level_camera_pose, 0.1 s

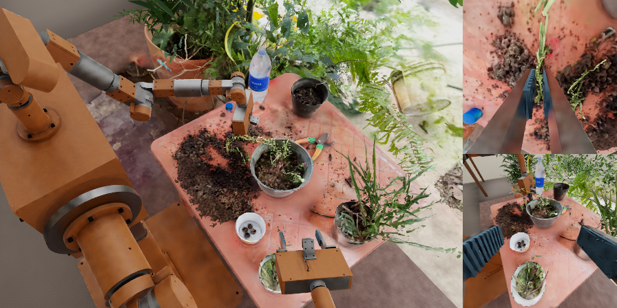R 183 892 297, -7 50 86, 100 0 8, 88. L 62 1123 804, 14 99 -3, -21 0 -98, 8. Camera 1189, 0 85 53, 100 0 0
R546723324493550586600500508088 L516781451514599497479500402008

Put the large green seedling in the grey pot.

L516781451513599497480499402007
